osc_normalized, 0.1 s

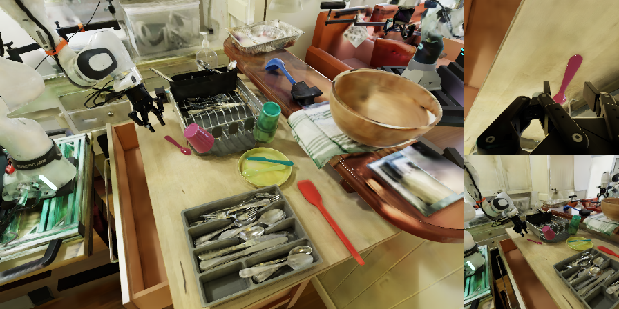R 388 35 72, 27 -37 -89, 82 57 2, 45. Camera 402 -756 655, 24 67 -70, 94 -34 0

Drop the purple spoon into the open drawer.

[0.000, 0.000, 0.000, 0.000, 0.000, 0.000, -0.03]
